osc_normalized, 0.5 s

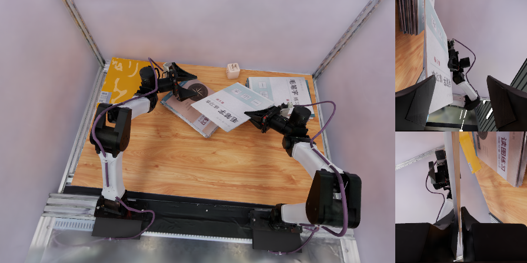R 377 -168 194, 63 72 -29, -38 -4 -92, 5. L 484 56 210, 34 -94 -2, 22 6 97, 77. Camera -42 17 921, 41 1 -91, 7 -100 2

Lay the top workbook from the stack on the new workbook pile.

[-0.008, 0.091, 0.039, 0.036, -0.007, 0.156, 1.00, 0.018, 0.029, 0.005, -0.026, -0.025, -0.108, -0.84]
